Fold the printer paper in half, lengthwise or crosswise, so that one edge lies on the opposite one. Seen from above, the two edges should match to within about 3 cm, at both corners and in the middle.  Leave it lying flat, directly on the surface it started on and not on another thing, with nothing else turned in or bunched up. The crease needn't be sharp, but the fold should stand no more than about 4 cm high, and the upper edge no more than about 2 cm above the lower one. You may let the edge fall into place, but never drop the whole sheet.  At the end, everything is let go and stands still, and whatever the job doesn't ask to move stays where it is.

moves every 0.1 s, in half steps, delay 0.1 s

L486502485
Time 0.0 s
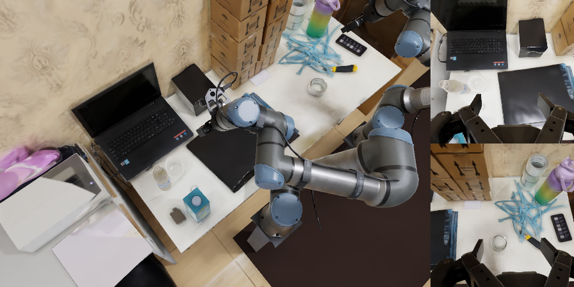C566 R641744491471588537578499563087 L499745379471588538579500561087

L473502471498500499500
L439508436495498496500
L415510415494498495500
L394516391492496493500
L389518387492498493500
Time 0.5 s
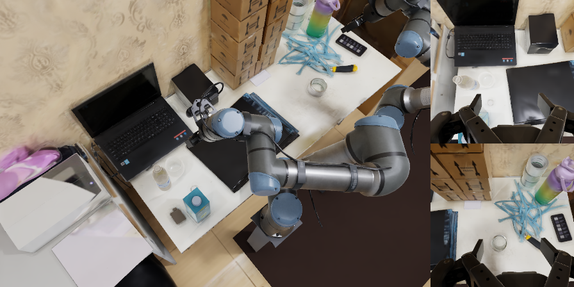C566 R641744491471588537578499563087 L485746364473590535579500562087

L387524383492498493500
L389528384492498493500
L389532384491496492500
L388532386491496492500
L389536384491498495500
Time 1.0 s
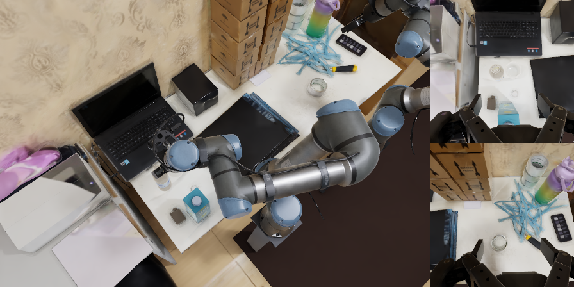C566 R641744491471588537578499563087 L459753338478593528577499564087

L390540385491498495500
L390544385491498495500
L391546388492496493500
L392550387492498493500
L393554388492498493500
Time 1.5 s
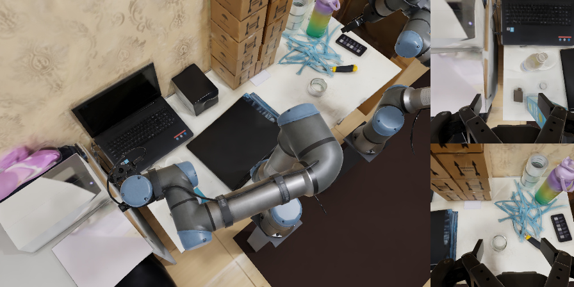C566 R641744491471588537578499563087 L435763312482596522576500565087

L393560388491498492500
L395562389492496493500
L395566392492496493500
L398568392492498493500
L409566404492498493500
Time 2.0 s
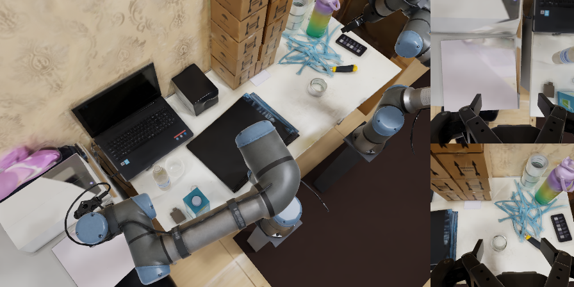C566 R641744491471588537578499563087 L411777288487598516574499567087

L419560413491498495500
L444544440494498498500
L460530457
L482514481
L491506492
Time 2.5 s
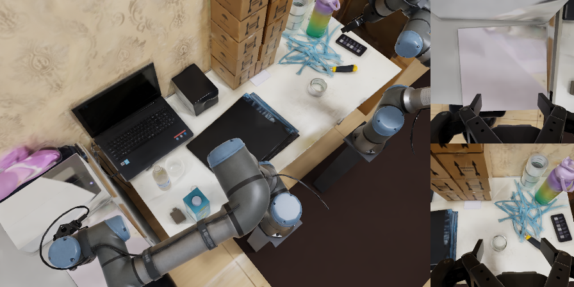C566 R641744491471588537578499563087 L398786275489599512574500568087

hold
hold
L482510490498500499492
L465520480498500499492
L429540459497498497471
L409556446498498496479
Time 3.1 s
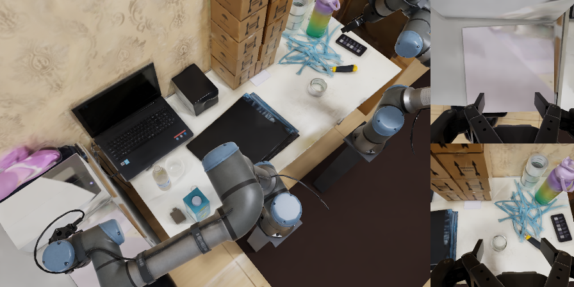C566 R641744491471588537578499563087 L392789271489599511574500568078

L391572436498496496460
L391580439498498496476
L404588445497498497478
L417592452495498496495
L450576472
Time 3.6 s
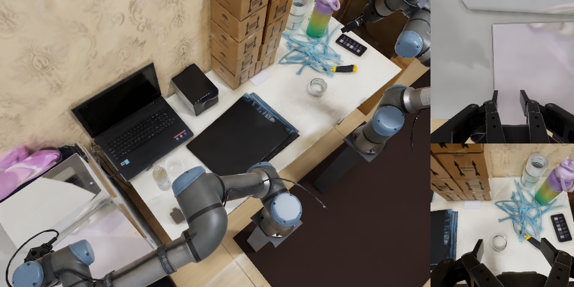C566 R641744491471588537578499563087 L369807258492599508572500569035

L471558485
L494530498
L498516499
hold
hold
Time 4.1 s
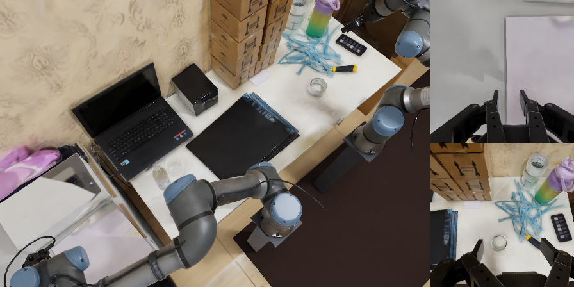C566 R641744491471588537578499563087 L366815256493599508572500570035

hold
L499516502
L497530503
L497542503
L500546503
L500536503
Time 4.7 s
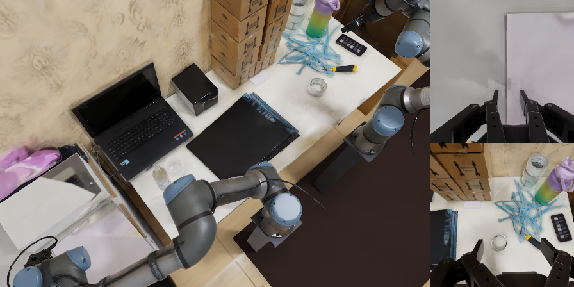C566 R641744491471588537578499563087 L366820256492599508572500570035

L500526503
L499512502500500500464
L500508500500500500464
L500504500500500500466
L500504500500500500484
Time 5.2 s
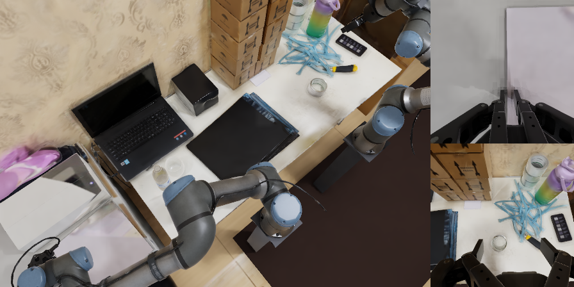C566 R641744491471588537578499563087 L366823256492599508572500570009

L500502500500500500491
L500502500500500500491
L500502500500500500491
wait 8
L503484503
L505466504
L515426513
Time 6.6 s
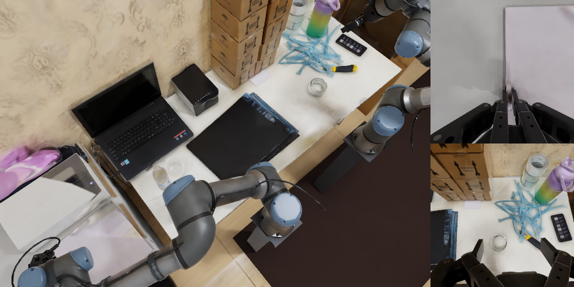C566 R641744491471588537578499563087 L366823257493599508572500570009

L523392523
L542376543
L558380556
L576396574
L585408582
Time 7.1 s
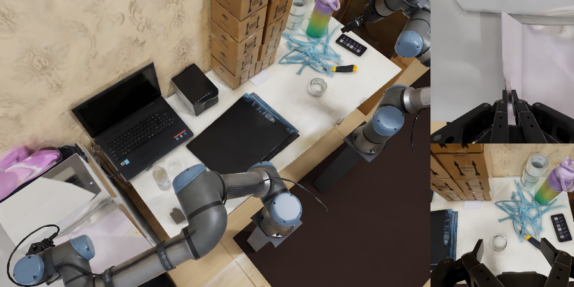C566 R641744491471588537578499563087 L376799266493599508572500570009

L595438592
L598456594
L600492598
L600512598
L597544593
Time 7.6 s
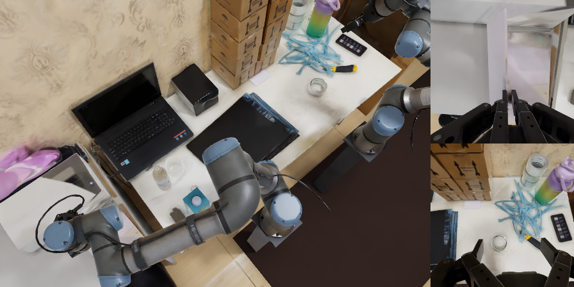C566 R641744491471588537578499563087 L398794288493599508572500570009

L591560588
L576582572
L562592560
L542588540
L529576528
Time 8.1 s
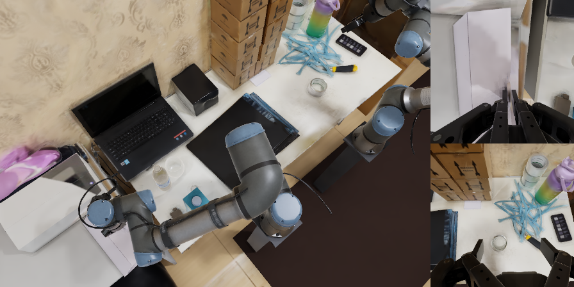C566 R641744491471588537578499563087 L415813304493599508572500570009

L512552513
L506540508
L502518501
L502506501
hold
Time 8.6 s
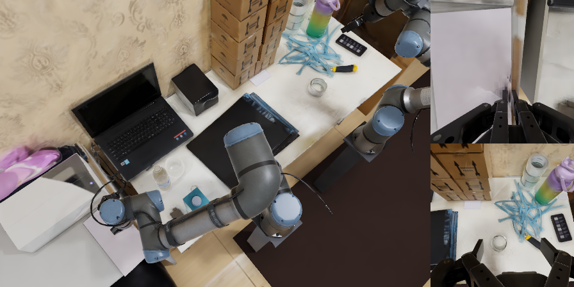C566 R641744491471588537578499563087 L417821306492599508572500570009

hold
hold
L500498500500500500526
L500496500500500500526
L500496500500500500526
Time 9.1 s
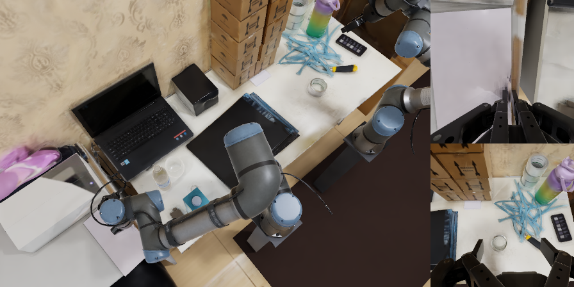C566 R641744491471588537578499563087 L417821306493599508572500570021

L500494500500500500513
L498478499500500500509
L500464497500500500508
L498428485502500501529
L497404470503500503520
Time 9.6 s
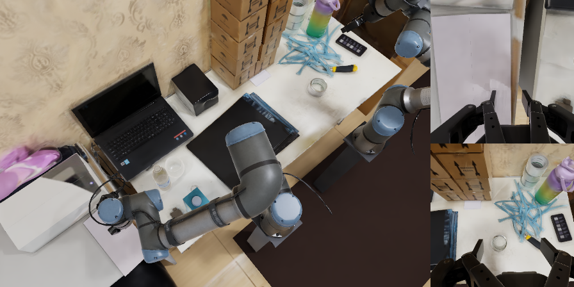C566 R641744491471588537578499563087 L417815305493599508572500569044

L494384449505500504540
L495386439503500505528
L496400432503500505524
L494412434503500503512
L497440449
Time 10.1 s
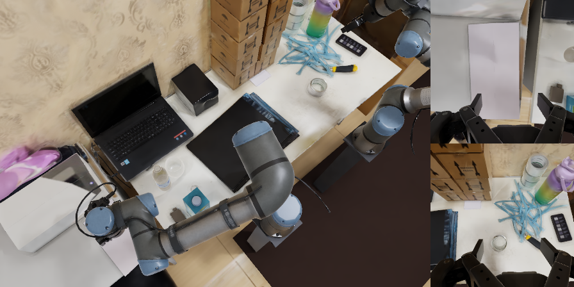C566 R641744491471588537578499563087 L416791292490599511572500569087

L496458465502500501500
L500488484
L498494493
hold
hold
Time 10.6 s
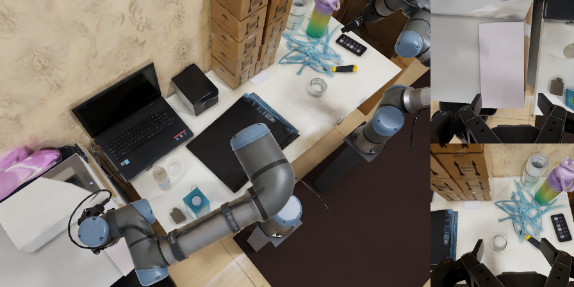C566 R641744491471588537578499563087 L416786288489599511572500569087

hold
hold
hold
hold
hold
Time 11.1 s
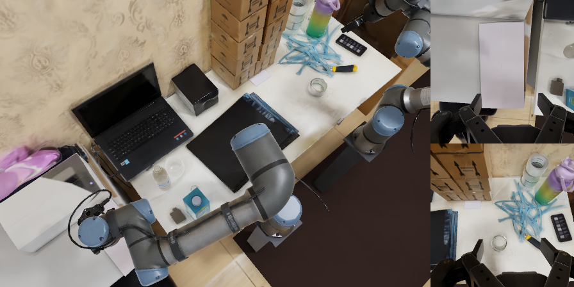C566 R641744491471588537578499563087 L415786288489599511572500569087

hold
hold
hold
hold
hold
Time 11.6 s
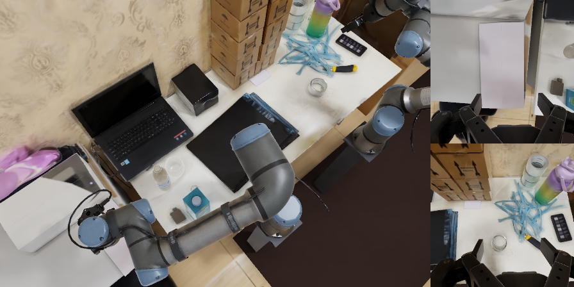C566 R641744491471588537578499563087 L415786288489599511572500569087

done
